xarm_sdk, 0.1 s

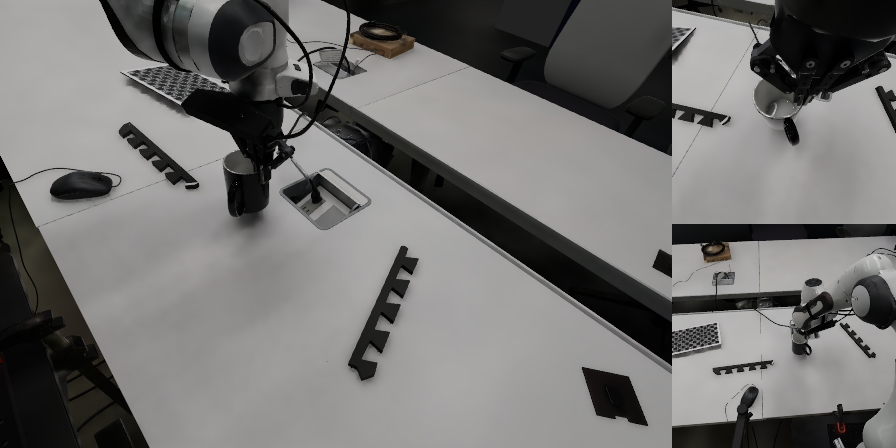R 578 166 121, -1 0 -100, 31 -95 0, 6. Camera 296 -299 552, 51 48 -71, 75 -65 10
arm.set_servo_cartesian([578.1, 166.3, 120.6, -179.9, 0.7, 18.3])
arm.set_gripper_position(56)

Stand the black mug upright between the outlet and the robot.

arm.set_servo_cartesian([552.2, 127.0, 121.2, -180.2, 0.1, 18.4])
arm.set_gripper_position(1)
